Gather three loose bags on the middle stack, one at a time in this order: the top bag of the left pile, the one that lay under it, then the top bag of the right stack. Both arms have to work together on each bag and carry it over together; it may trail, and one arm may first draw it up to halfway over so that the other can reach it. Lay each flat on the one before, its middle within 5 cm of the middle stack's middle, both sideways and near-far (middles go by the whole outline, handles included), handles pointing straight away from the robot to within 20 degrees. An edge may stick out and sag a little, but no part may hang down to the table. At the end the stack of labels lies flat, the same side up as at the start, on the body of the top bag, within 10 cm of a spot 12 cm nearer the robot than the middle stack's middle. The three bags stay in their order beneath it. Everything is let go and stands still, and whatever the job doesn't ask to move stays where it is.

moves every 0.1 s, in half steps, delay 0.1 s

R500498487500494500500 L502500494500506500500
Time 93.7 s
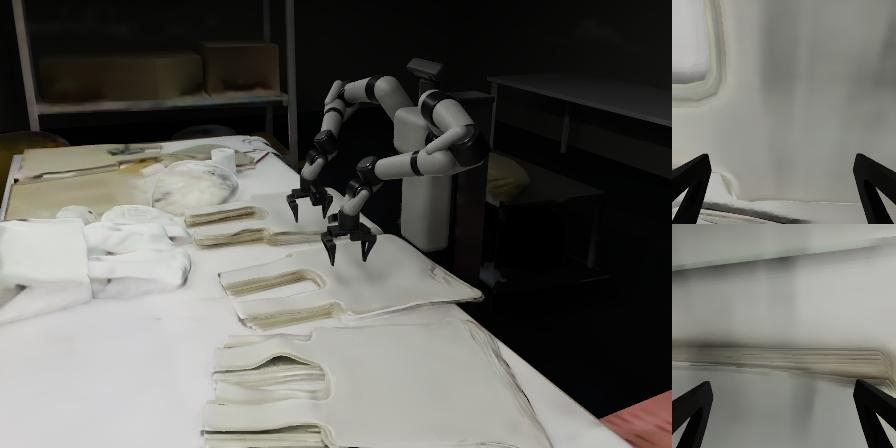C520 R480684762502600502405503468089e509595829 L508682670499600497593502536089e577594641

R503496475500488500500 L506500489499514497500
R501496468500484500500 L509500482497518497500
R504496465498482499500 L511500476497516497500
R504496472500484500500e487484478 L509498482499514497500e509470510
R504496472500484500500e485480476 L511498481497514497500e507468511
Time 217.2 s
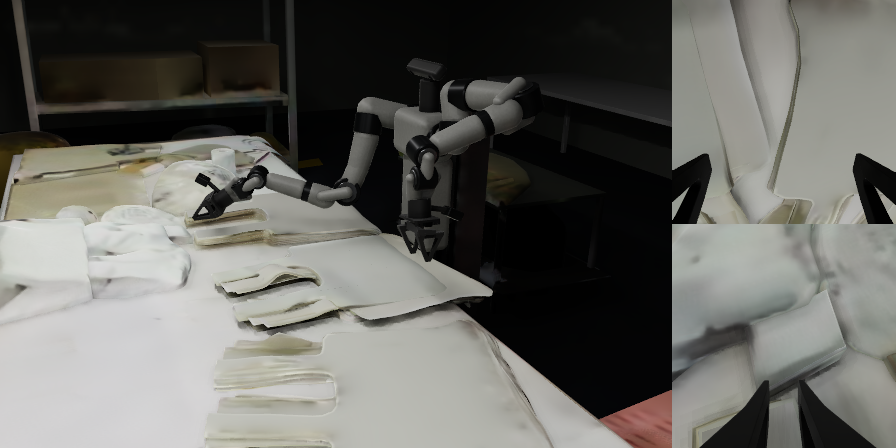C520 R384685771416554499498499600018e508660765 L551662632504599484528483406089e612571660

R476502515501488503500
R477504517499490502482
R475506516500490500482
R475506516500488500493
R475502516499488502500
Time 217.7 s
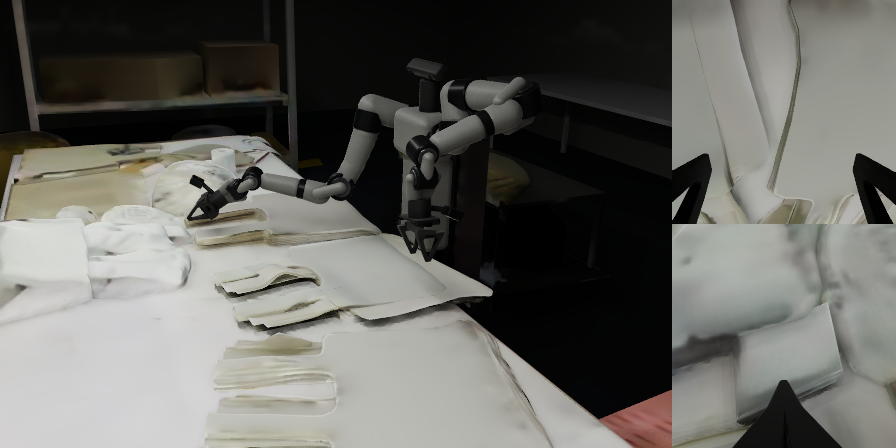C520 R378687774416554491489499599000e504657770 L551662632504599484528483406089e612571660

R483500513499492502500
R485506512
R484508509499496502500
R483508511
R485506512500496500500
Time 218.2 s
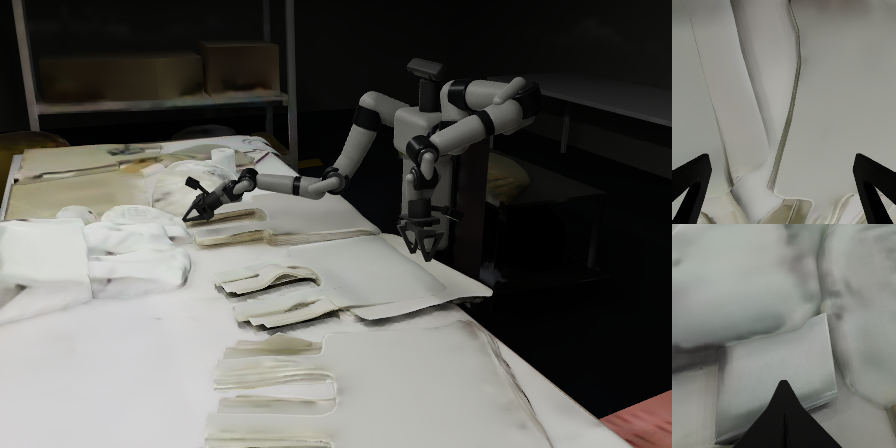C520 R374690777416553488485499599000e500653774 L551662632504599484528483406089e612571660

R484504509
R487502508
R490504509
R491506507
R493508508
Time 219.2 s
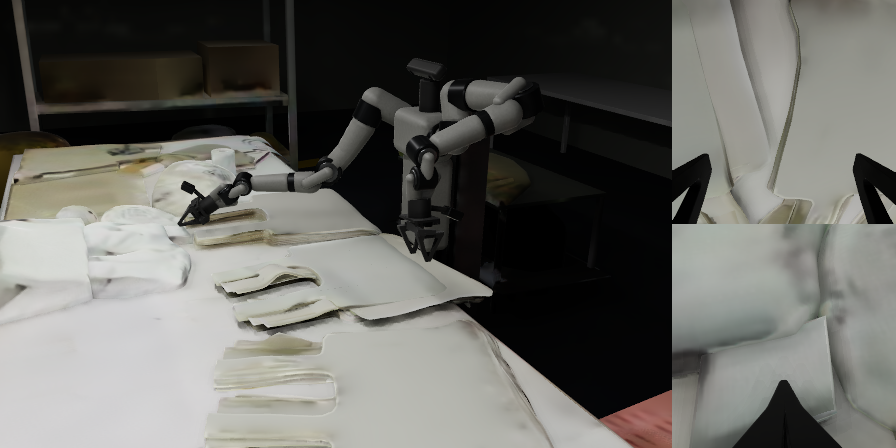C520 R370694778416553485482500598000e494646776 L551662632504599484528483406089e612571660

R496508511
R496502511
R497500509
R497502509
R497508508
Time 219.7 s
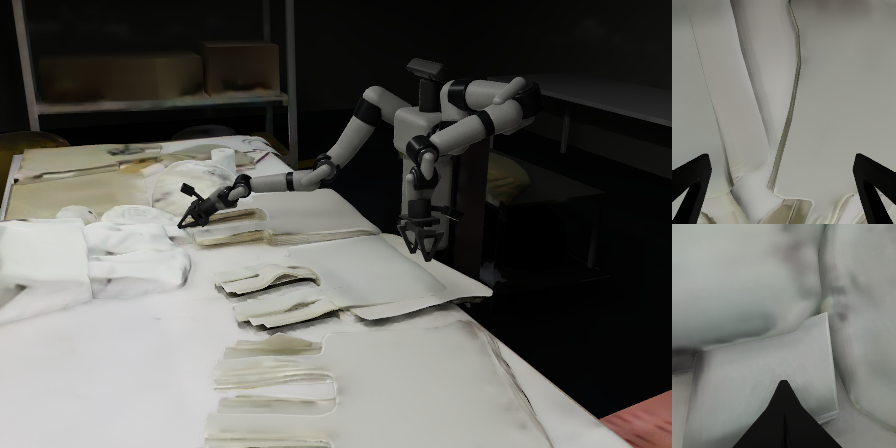C520 R369696778416553485482499598000e493644776 L551662632504599484528483406089e612571660

R498508510
R501508509
R500504511
R503504510
R503504510
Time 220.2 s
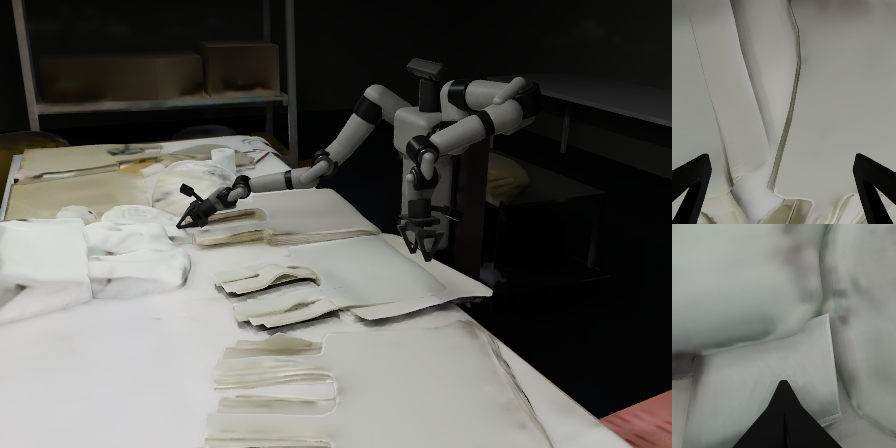C520 R368696778416552485482499598000e491641777 L551662632504599484528483406089e612571660

R503504510
R502506507
R502504505
R502504505
R503504503
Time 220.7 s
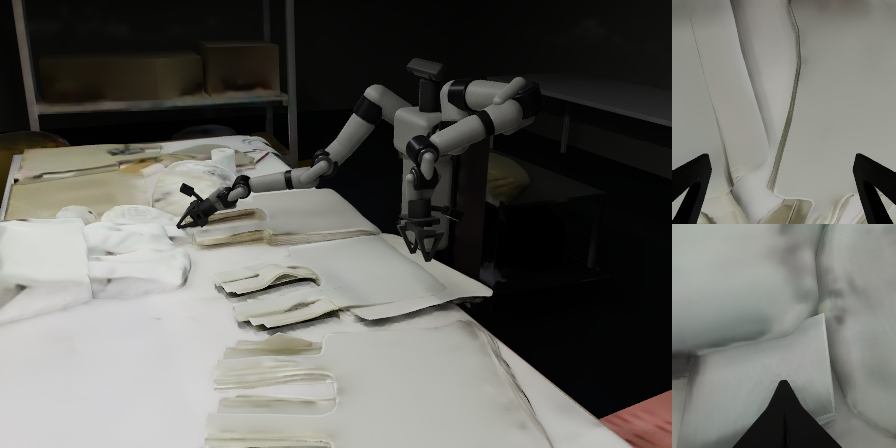C520 R368696779416552486483499598000e491641777 L551662632504599484528483406089e612571660

hold
hold
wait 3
R503510499
R504516499
R509514493
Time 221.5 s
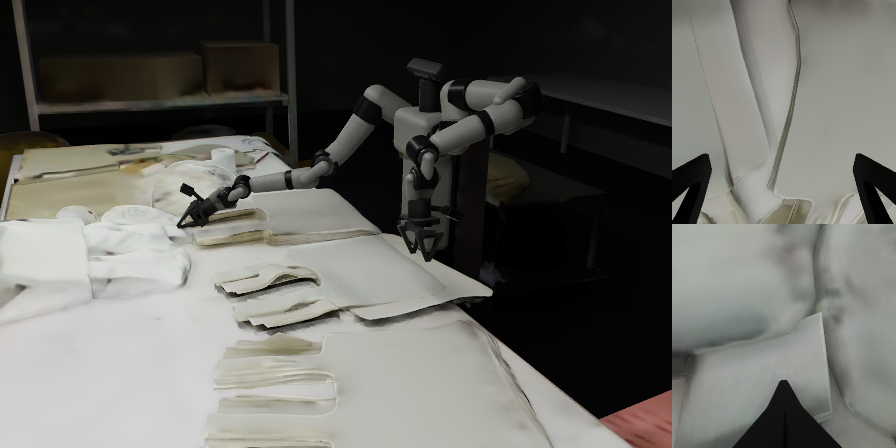C520 R368696779416552486483499598000e492642777 L551662632504599484528483406089e612571660

R515514488
R519516490
R517514483
R518514481
R516512478
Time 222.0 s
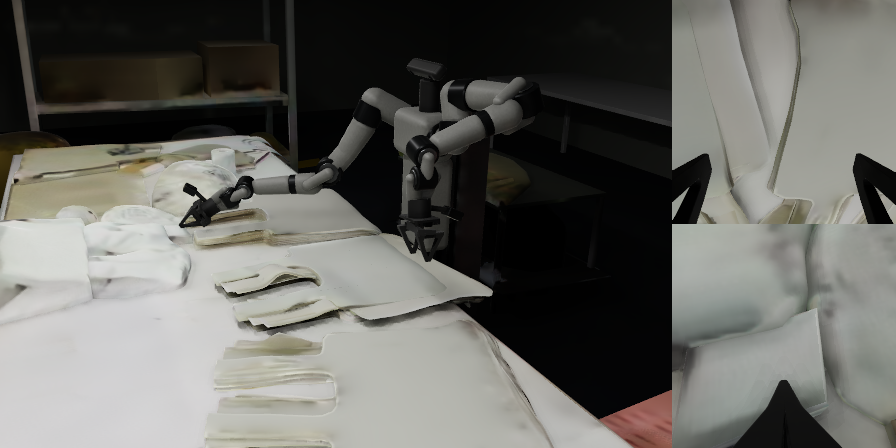C520 R370696780415551488485498599000e495647776 L551662632504599484528483406089e612571660

R514514478
R512514479
R513514477
R513514477
R513512477
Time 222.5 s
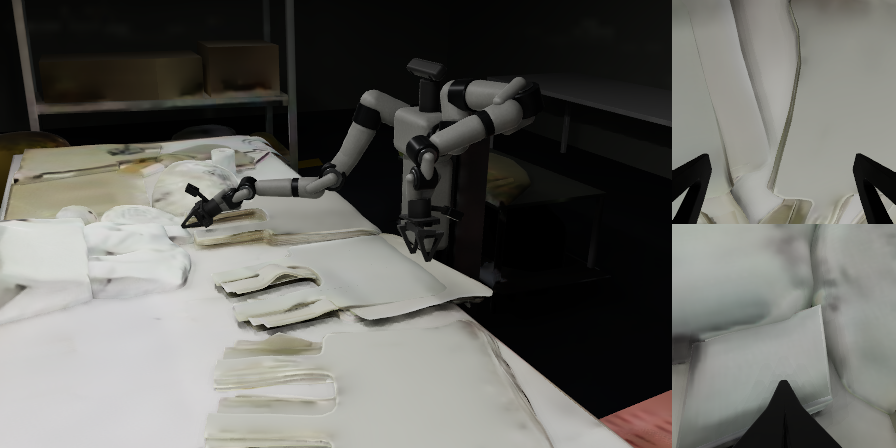C520 R372696779415551488485498599000e498651775 L551662632504599484528483406089e612571660

R514512478
R512514479
R509514480
R512512479
R514514478
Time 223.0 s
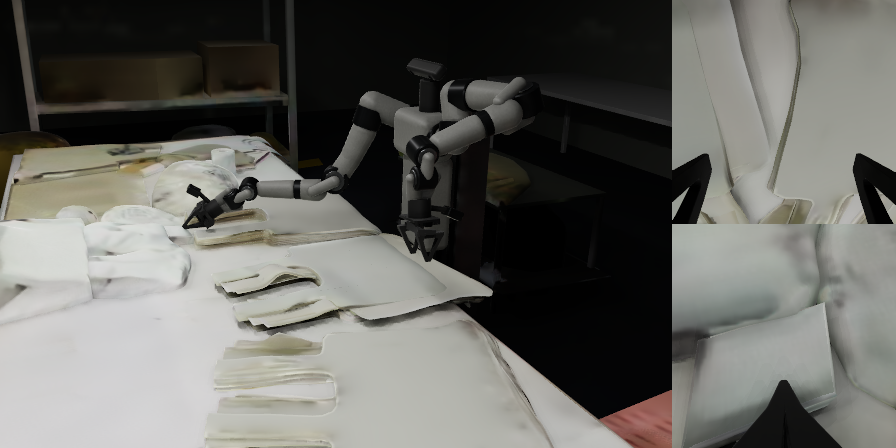C520 R374696778415551488485498599000e500653774 L551662632504599484528483406089e612571660

R513514477
R513514477
R512514479
R509514482
R507512486
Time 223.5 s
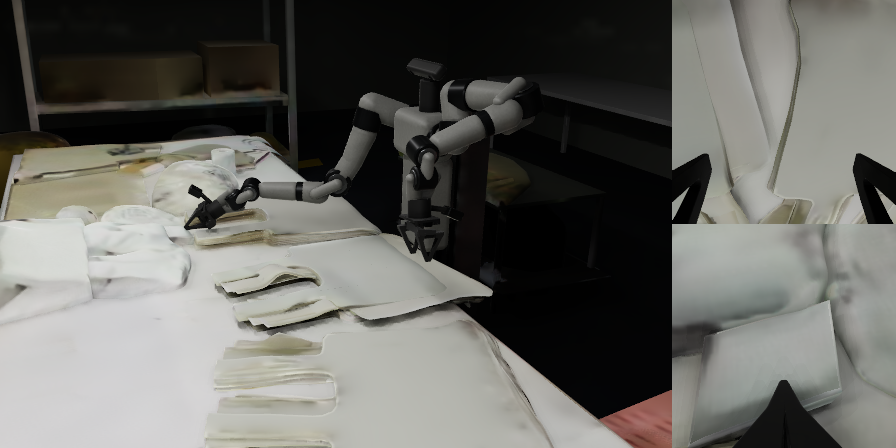C520 R375696776415551488485498599000e502655774 L551662632504599484528483406089e612571660

R507514486
R505514485
R505512485
R505512485
R505512487
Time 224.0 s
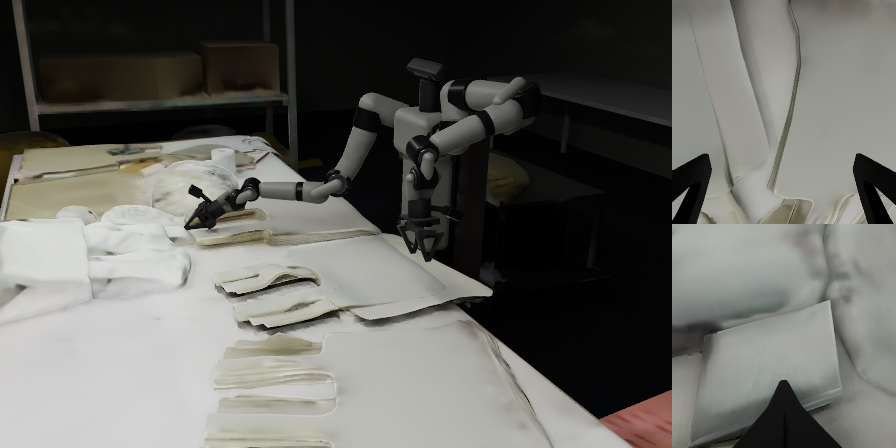C520 R375696776415551488485498599000e502655773 L551662632504599484528483406089e612571660

R505512487
R505512487
R505512487
R504512489
R506512489
R506510489
R505512491
R505512493
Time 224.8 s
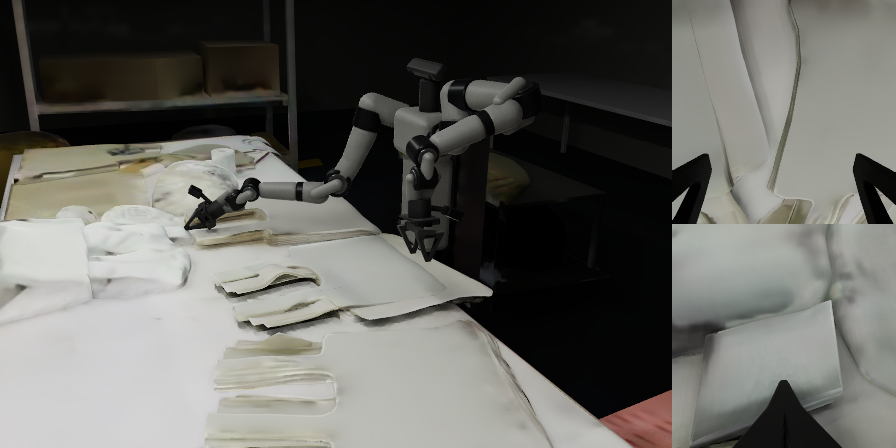C520 R375696775415551488484498599000e502655773 L551662632504599484528483406089e612571660

R505512493
R505512493
R505512493
R505512493
R504510495
R505512493
R505512493
R505510493
R504510495
R498502499
R492494505
R490486511
R484486522
R475486527
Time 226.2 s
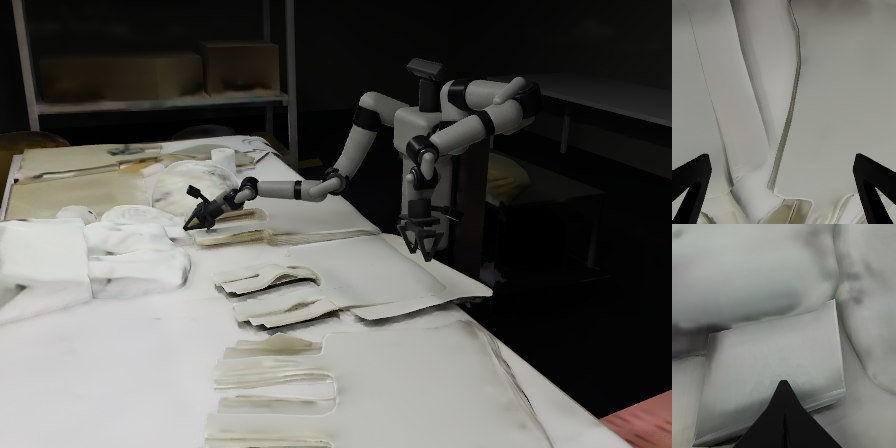C520 R375696774416553486483499599000e501654773 L551662632504599484528483406089e612571660

R477484523
R500500500500500500500
R500500500
R497494503
R498494495
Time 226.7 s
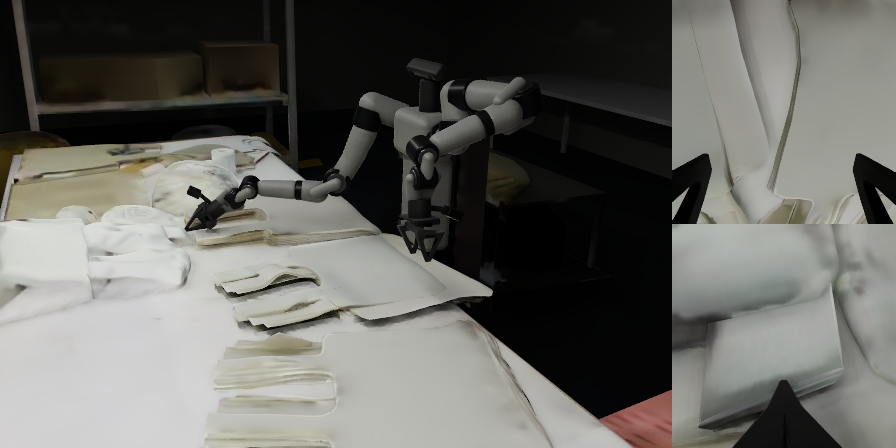C520 R376697774418555486484500599000e501655773 L551662632504599484528483406089e612571660

R497486497
R496486499
R493486502
R493484502
R493484502
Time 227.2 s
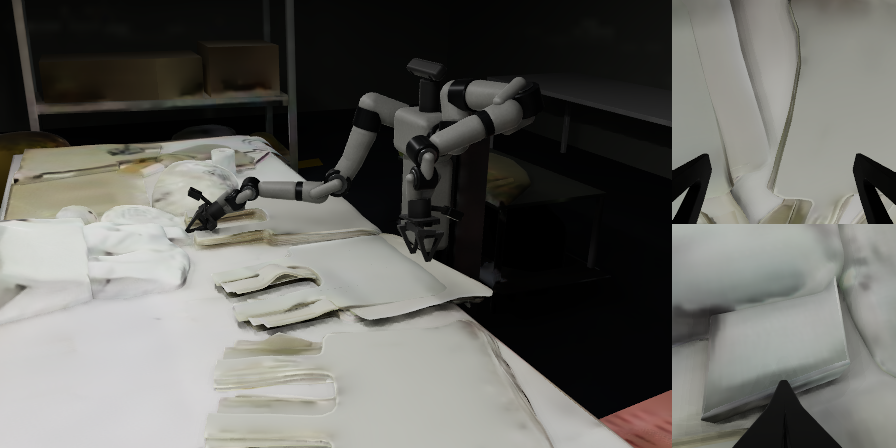C520 R377698773418555486483500599000e502655773 L551662632504599484528483406089e612571660

R493482502
R495472502
R497462503500498506500
R496468505
R498474506
R502472507501500503500
R497472508
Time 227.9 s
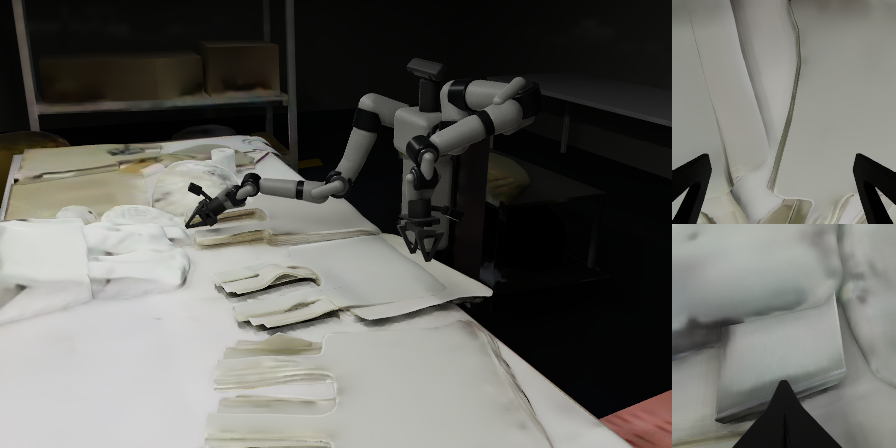C520 R377693772417554484482501598000e502656773 L551662632504599484528483406089e612571660

R485482507
R474492508
R464486511
R459474515504502508500
R460480517504502508500
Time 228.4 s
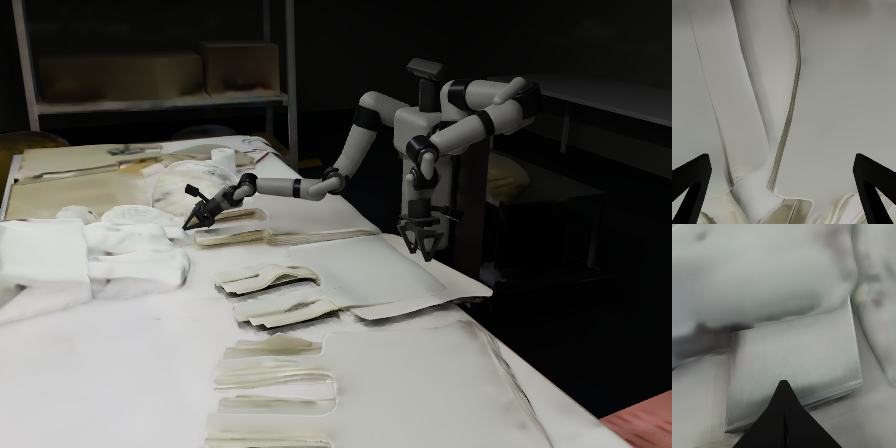C520 R374694770418555482480502598000e499653773 L551662632504599484528483406089e612571660

R471494521502504505500
R479498522502504505500
R483498517502504507500
R488500517502504505500
R491504518
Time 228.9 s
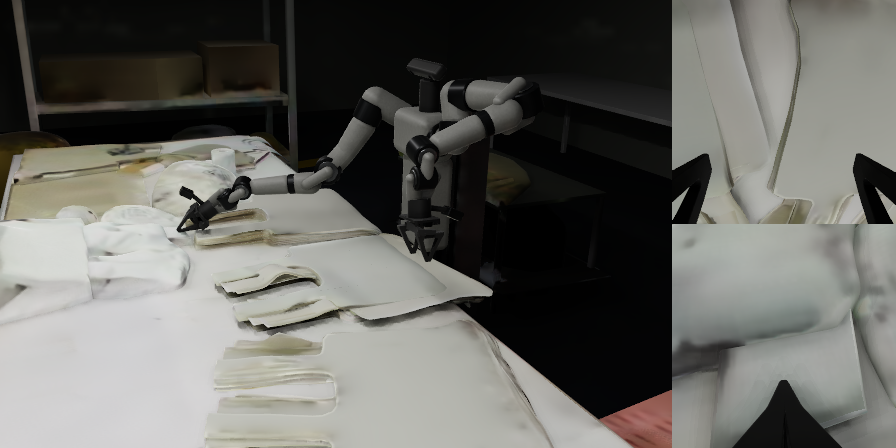C520 R370696770417554482479500598000e494645774 L551662632504599484528483406089e612571660

R494508517
R498508518
R505508517
R512508513
R516512510
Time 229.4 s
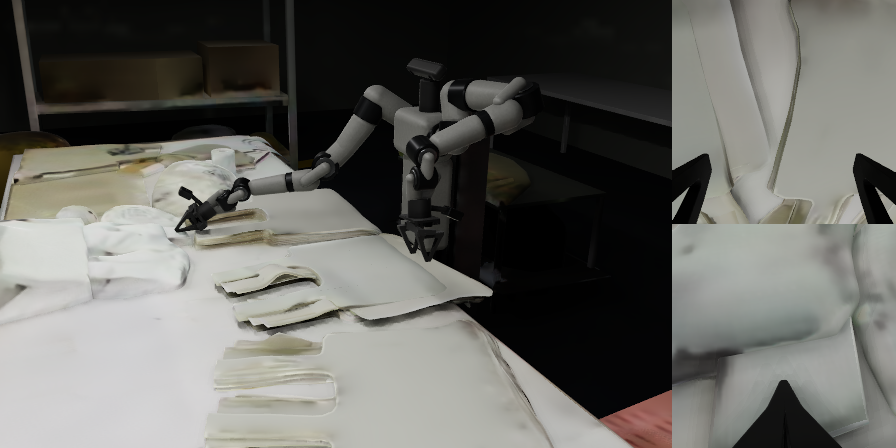C520 R369696771416552483480499598000e492643774 L551662632504599484528483406089e612571660

R516512510
R516510504
R516510504
R512510502
R511510504
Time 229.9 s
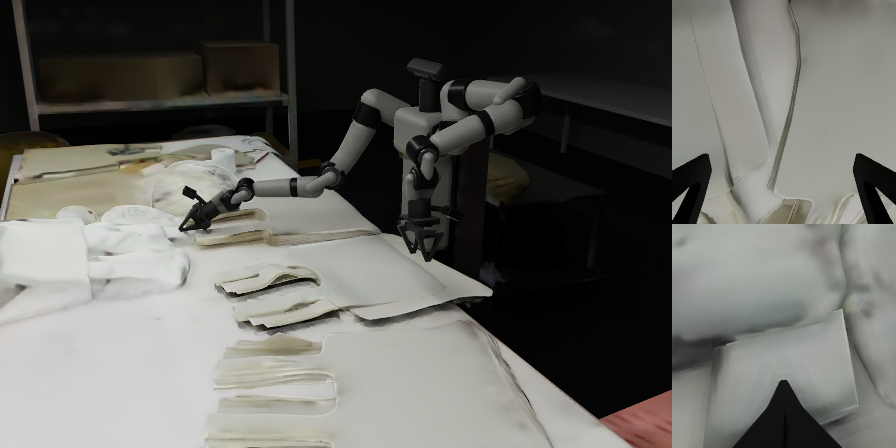C520 R372696772415551485482499598000e497650773 L551662632504599484528483406089e612571660

R512510507
R514510507
R514510509
R510510508
R509510510
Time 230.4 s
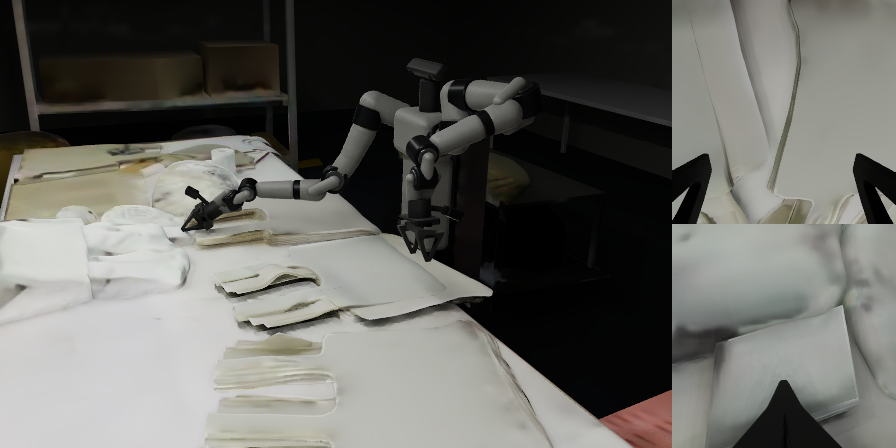C520 R374696772415551485482499598000e499653773 L551662632504599484528483406089e612571660

R512510513
R514510514
R512512513
R510510512
R509510512
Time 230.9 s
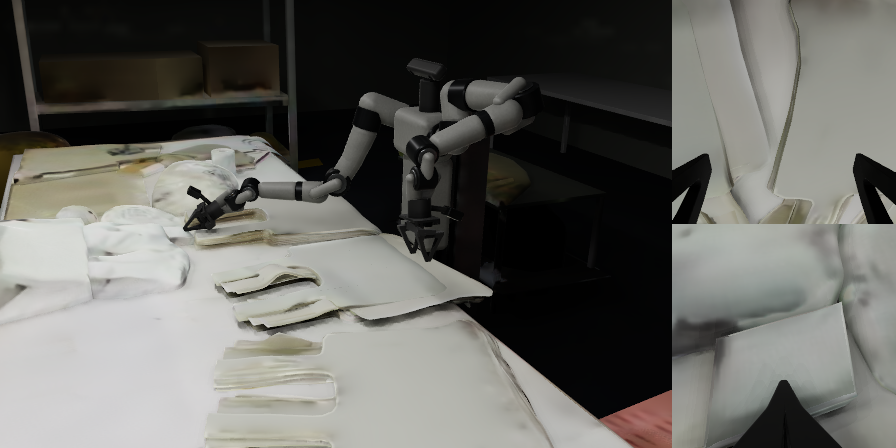C520 R375696773415551484481499598000e501655773 L551662632504599484528483406089e612571660

R507510511
R505510510
R505510510
R505510510
R504510508
R504510506
R503508503
R503508503
R503508503
R504508501
R504508501
R504508501
R503508503
R503508503
R503508503
R504508501
R504508501
R498506499
R494504498
R493502495
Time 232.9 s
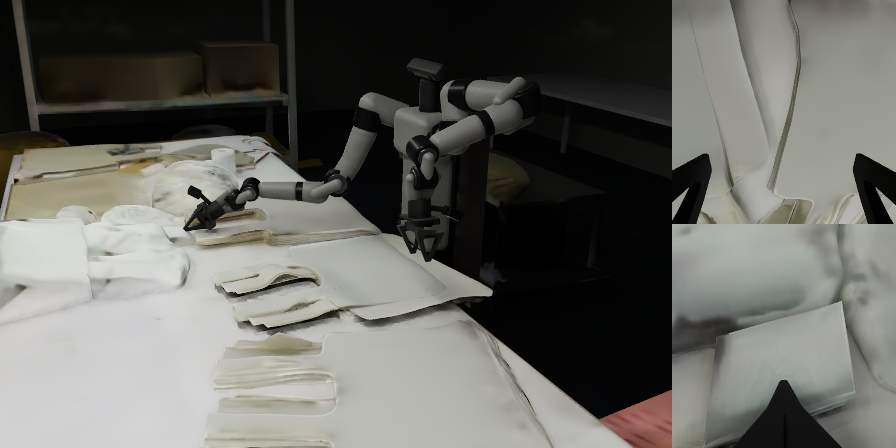C520 R375696773416552484481499598000e501655773 L551662632504599484528483406089e612571660

R498504493
R502504490
R503504491
R503504491
R505504487
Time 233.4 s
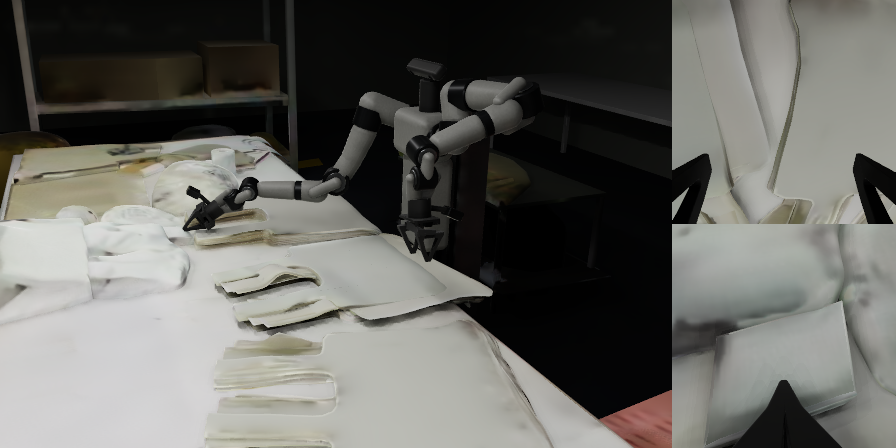C520 R375696773416552485481499598000e501654773 L551662632504599484528483406089e612571660

R504504484
R504504482
R506504479
R504504476
R505504474
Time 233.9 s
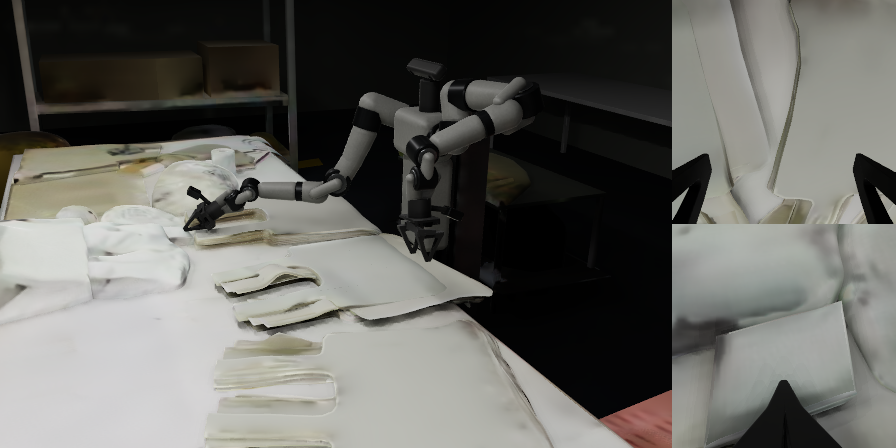C520 R375696772416552487483497598000e501655773 L551662632504599484528483406089e612571660

R505504474
R504504472
R503504474
R503504474
R503504474496496501500
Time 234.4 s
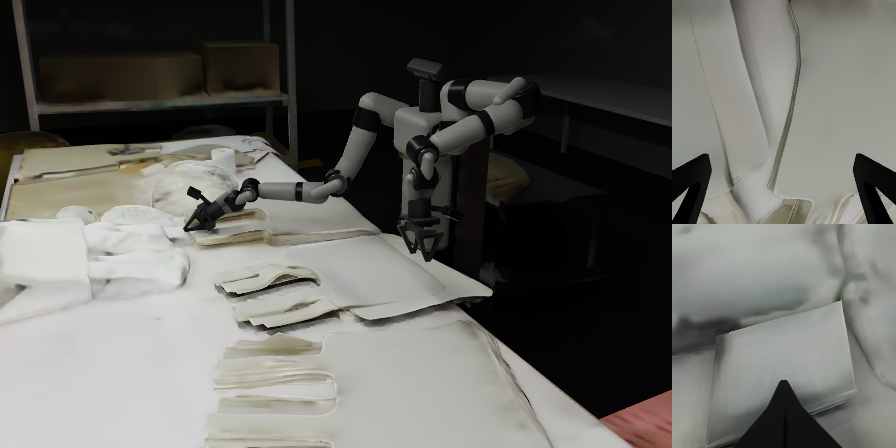C520 R376696772415552487483497599000e502655772 L551662632504599484528483406089e612571660

R503504474496496501500
R503504475496496501500
R503504475496496501500
R503504475
R503504475
R503504475496496501500
R503504475
R503504475496496499500
R503504475
R503504475494496500500
R504504472494496500500
R505502470
R505502470
R505502470
R505500468
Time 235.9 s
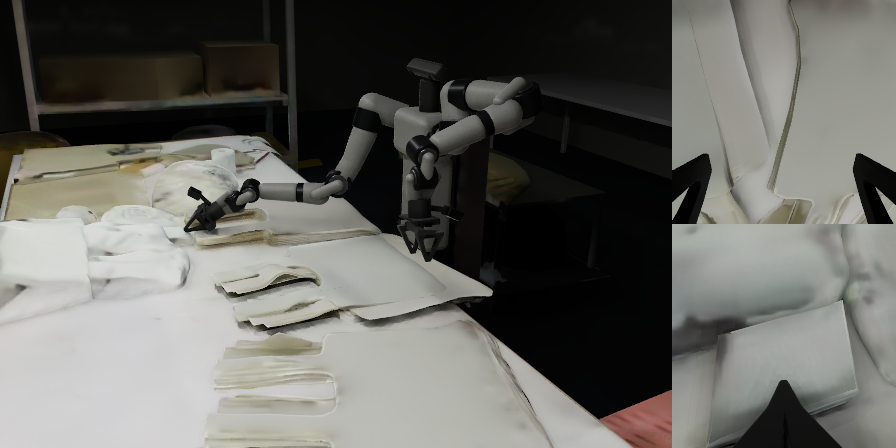C520 R376696771415552487483497599000e502656772 L551662632504599484528483406089e612571660

R505500470
R503500469
R503500469
R502498471
R503498474
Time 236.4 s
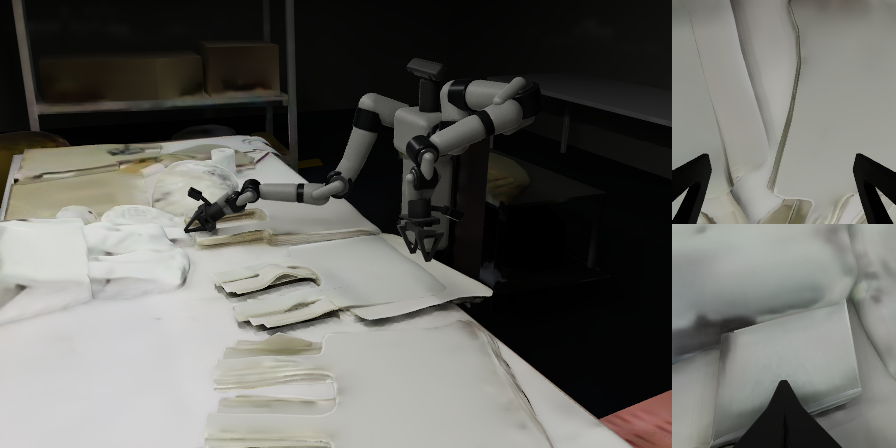C520 R376696769415552486483498598000e503656771 L551662632504599484528483406089e612571660

R501498479
R500498481
R500498481
R500498481
R500498483
R500500489
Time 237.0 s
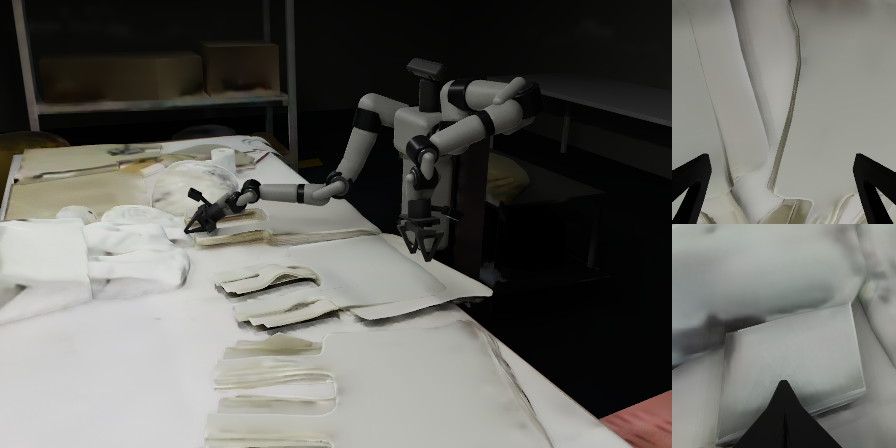C520 R377696767416552486482498598000e503656770 L551662632504599484528483406089e612571660

R500500494
R500500494
R499498496
R499498496
R500500494
R500498494
R499498496
R499500496
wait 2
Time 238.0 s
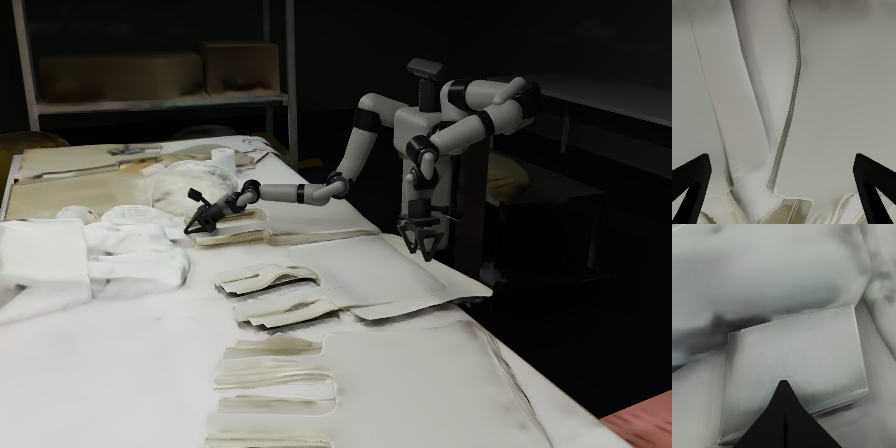C520 R377696766416552485482499598000e503656770 L551662632504599484528483406089e612571660

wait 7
R501490498
R501480498501500498500
R502474501
R497464508
R486464522
R473466533502502507500
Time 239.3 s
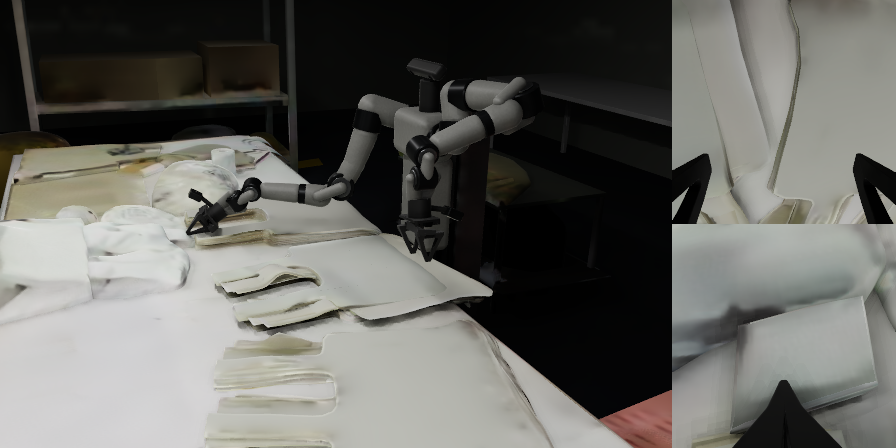C520 R379696764418555483481501598000e504657769 L551662632504599484528483406089e612571660

R467464539504502508500
R465462543504502508500
R470462542503504510500
R468462542503504510500
R466464541503504510500
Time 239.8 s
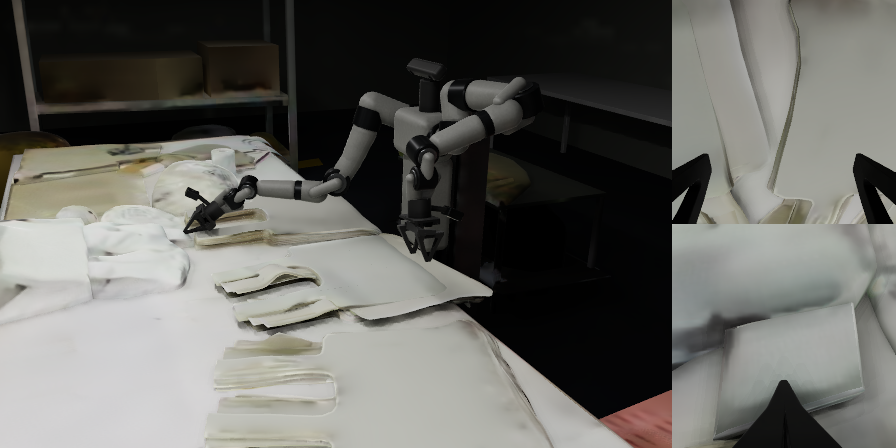C520 R376696767419556482480502598000e500654771 L551662632504599484528483406089e612571660

R466470547504504508500
R470466542505504510500
R471472539504504508500
R471480539504504508500
R476478536504504508500
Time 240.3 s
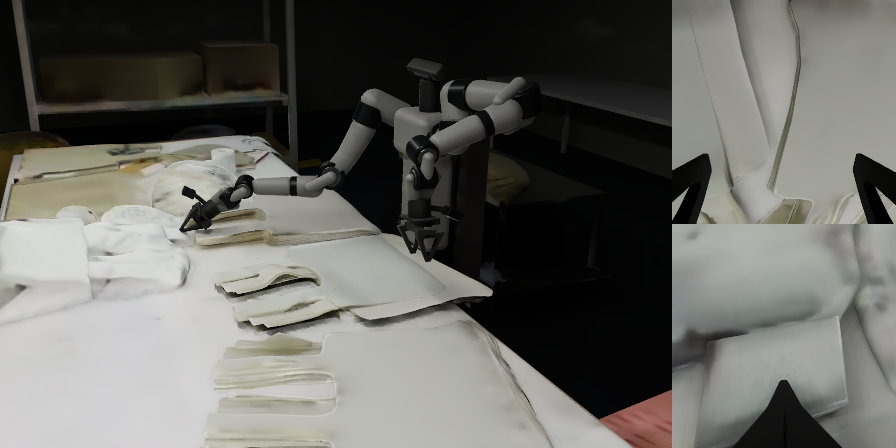C520 R372696770419555482480502598000e496649773 L551662632504599484528483406089e612571660

R483488534504504506500
R485494531504504506500
R489496530503504503500
R500500500500500500500
R500500500500500500500
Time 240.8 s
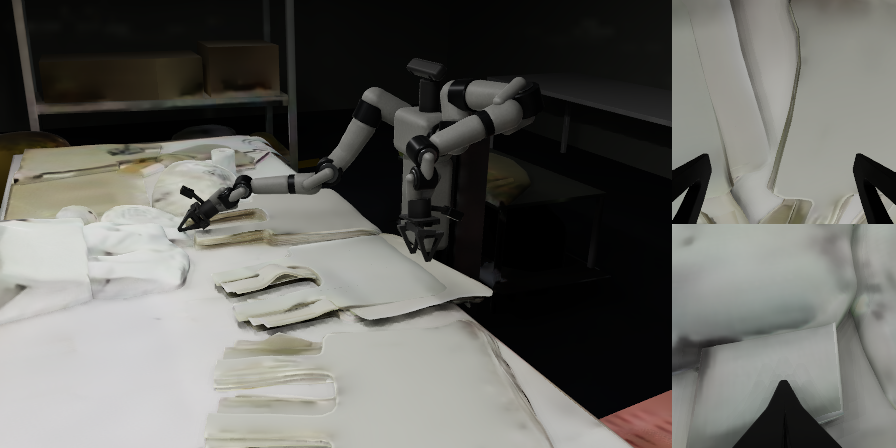C520 R371696771418555481479502598000e495647774 L551662632504599484528483406089e612571660

R493486502
R497476508
R497478508
R492478510
R490478509
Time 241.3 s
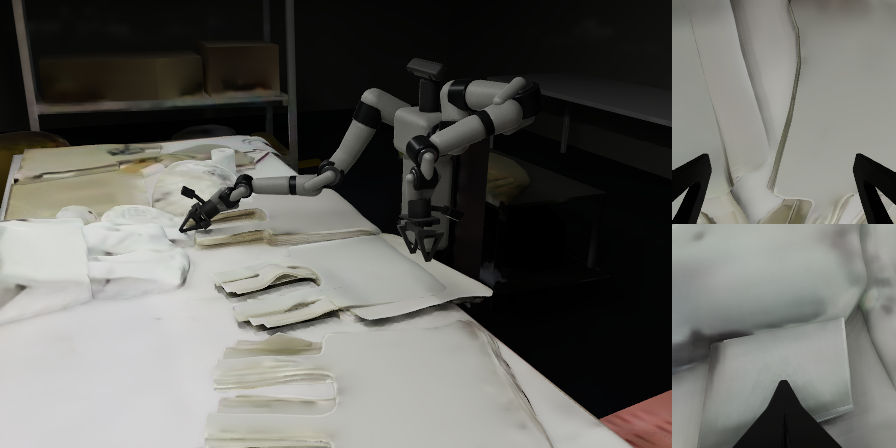C520 R372696769419555480478503597000e496648773 L551662632504599484528483406089e612571660

R490478509
R490466511502504505500
R490456511504506506500
R487450512506508506500
R487448512508510507500
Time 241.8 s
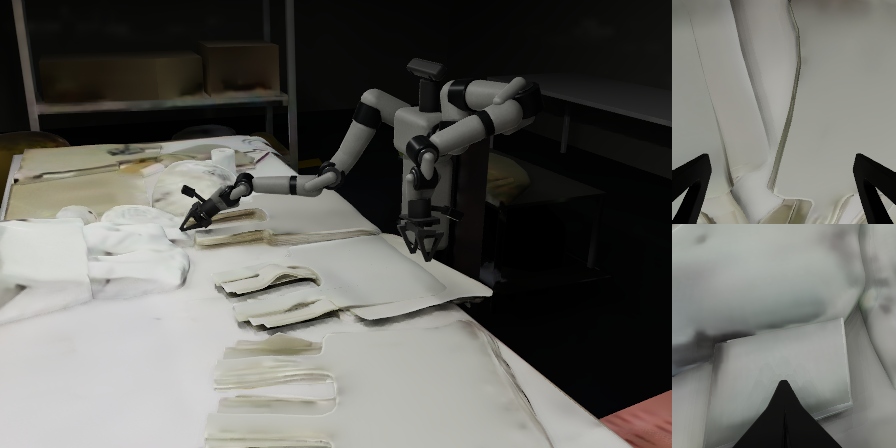C520 R373694769419556481479503598000e497649773 L551662632504599484528483406089e612571660

R486458521507508509500
R483468524504504508500
R484478533504502506500
R482474532504502506500
R478464530503504510500
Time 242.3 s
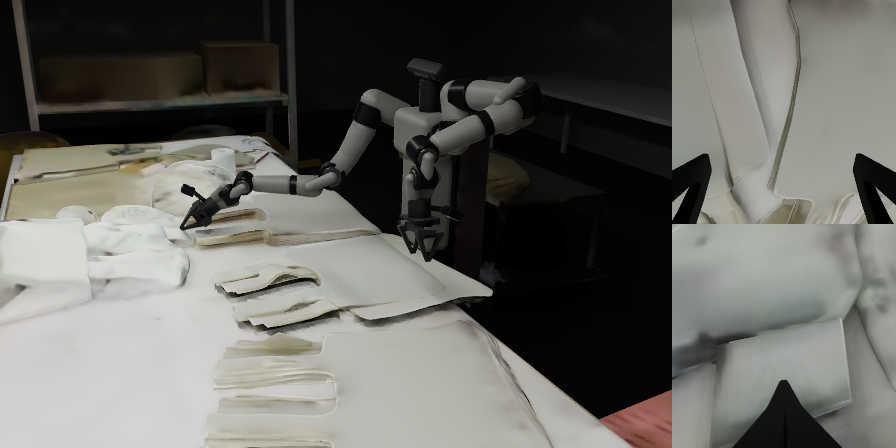C520 R373694769420558483481502598000e497649772 L551662632504599484528483406089e612571660

R477462528503504510500
R480466527503502510500
R481466529503502510500
R480466531503502510500
R479468529504502508500
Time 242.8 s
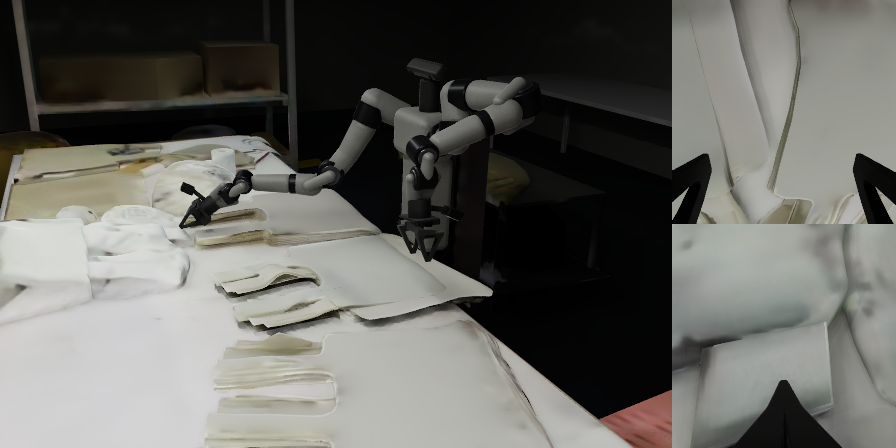C520 R372693772419557484481501598000e496648773 L551662632504599484528483406089e612571660

R480468527502502507500
R480464525501502509500
R481466523501502509500
R481470523503502510500
R481470523503504510500
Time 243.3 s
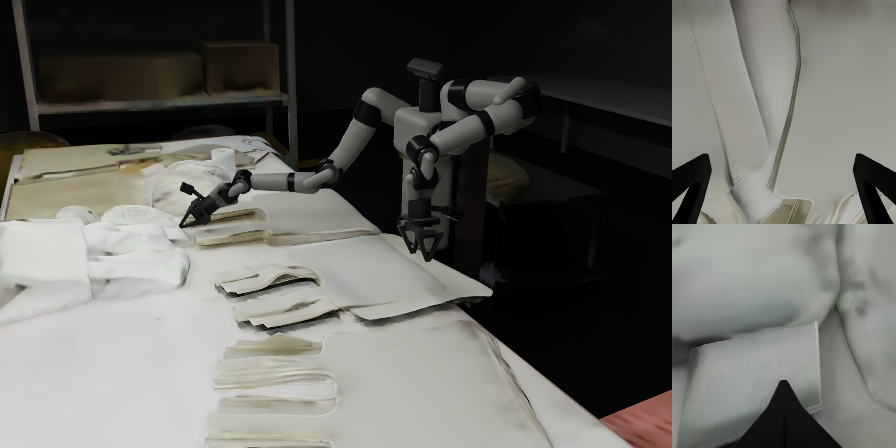C520 R372694774420557484481501598000e495647774 L551662632504599484528483406089e612571660

R481470523501504509500
R482470521501504509500
R482472521503502510500
R482474521503502510500
R482474521503504510500
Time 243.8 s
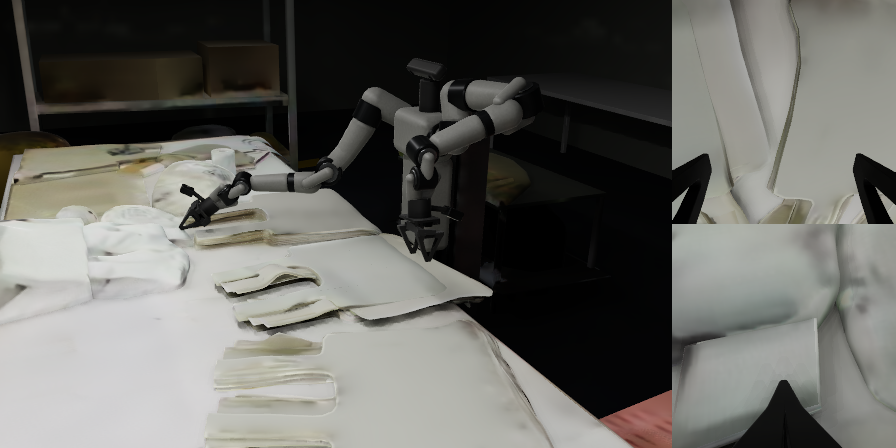C520 R371696774420557483480501598000e494646775 L551662632504599484528483406089e612571660

R482476519502504507500
R484476520502504507500
R486474521504504508500
R486470522504504508500
R486472522504504508500
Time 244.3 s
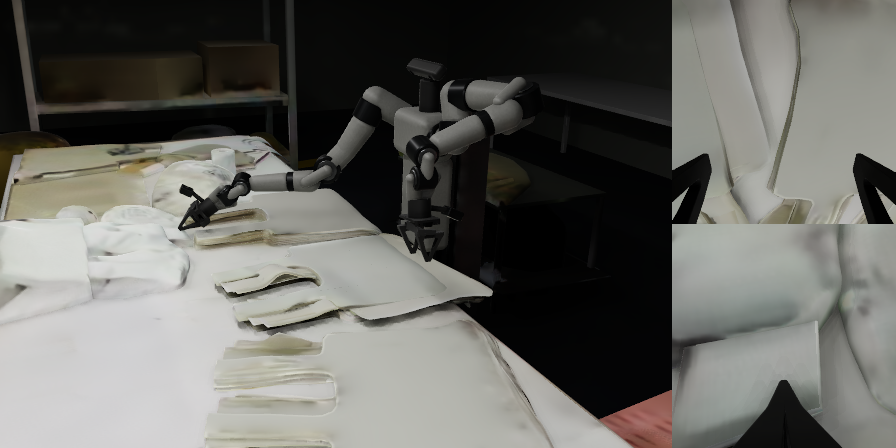C520 R371696774419557483480501598000e493645775 L551662632504599484528483406089e612571660

R486472521504504508500
R486470522504504508500
R488476517502504507500
R492484510
R495490502
R498492499
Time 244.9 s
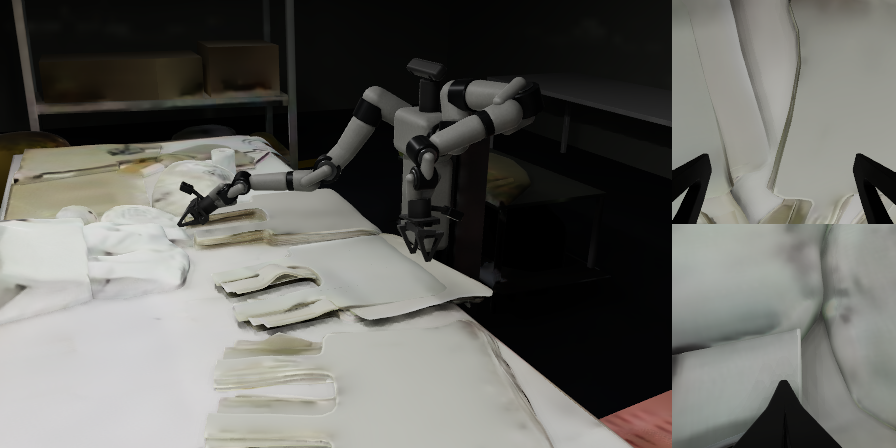C520 R370694777418555485482500598000e493645776 L551662632504599484528483406089e612571660

R498496499
hold
R503506499
hold
hold
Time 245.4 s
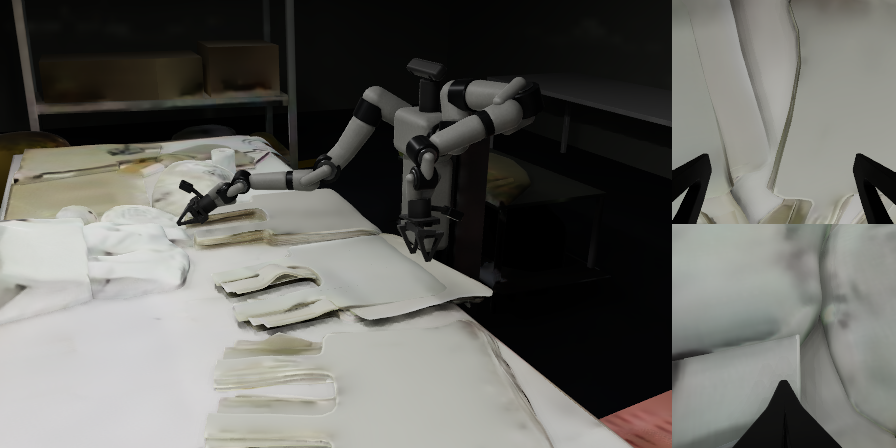C520 R369693777417554485482499598000e493644776 L551662632504599484528483406089e612571660

R500504500
R501508498
R503514499
R503516499
R503514499499500502500
R500512500
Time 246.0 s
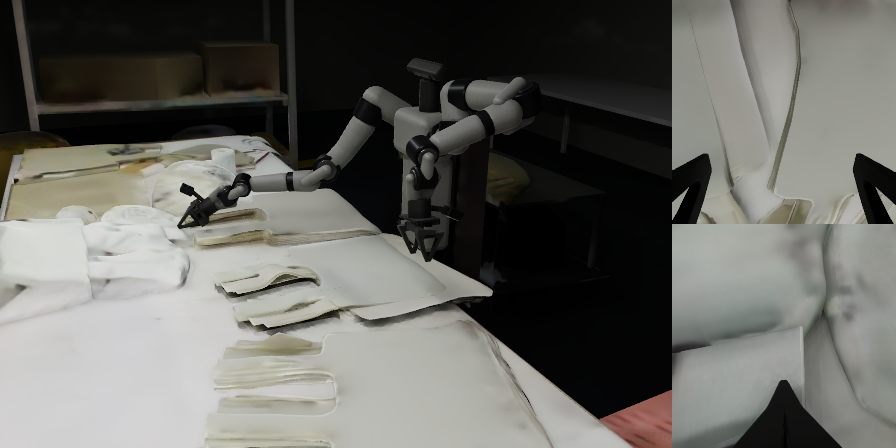C520 R370695776417554485482500598000e493644776 L551662632504599484528483406089e612571660

R502514501
R504520501
R505512504
R509512505502500494500
R513514505501500492500
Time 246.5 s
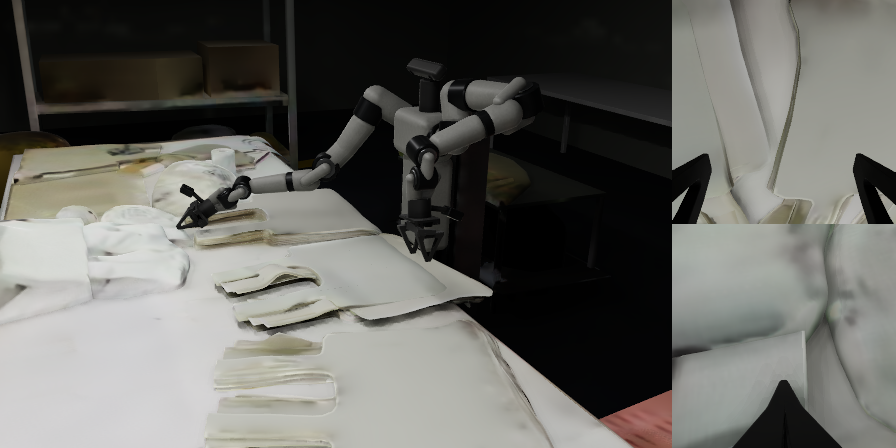C520 R369695776416552485482499598000e493643776 L551662632504599484528483406089e612571660

R513512500502498490500
R513514498501498492500
R513514498501498492500
R513512498502498490500
R513512498502498490500
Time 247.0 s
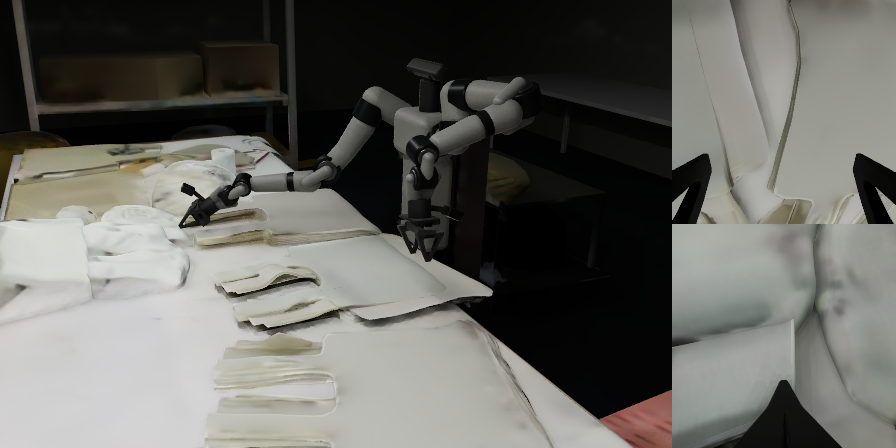C520 R370696779418555487484500599000e494645776 L551662632504599484528483406089e612571660

R511512498502498490500
R511512498503496492500
R512510496503496492500
R514512497502498490500
R513512498502498490500
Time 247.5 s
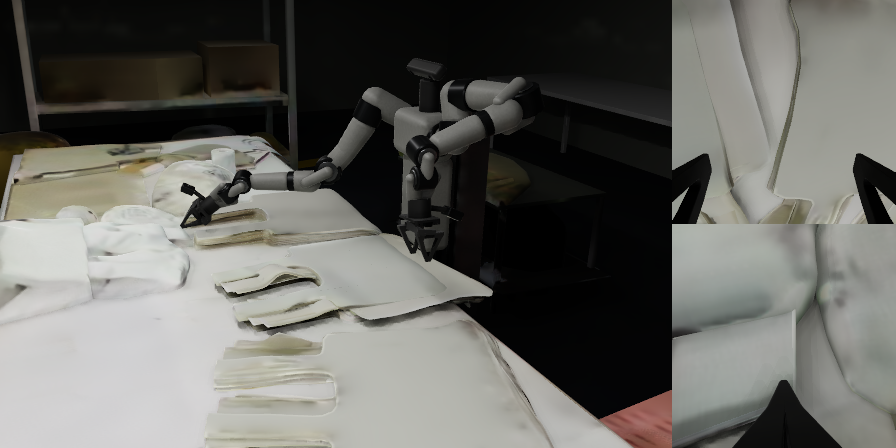C520 R372696779421559487483499599000e494646776 L551662632504599484528483406089e612571660

R511510500502498490500
R511512498502498490500
R512510496501498492500
R512510496501498492500
R511510498503498492500
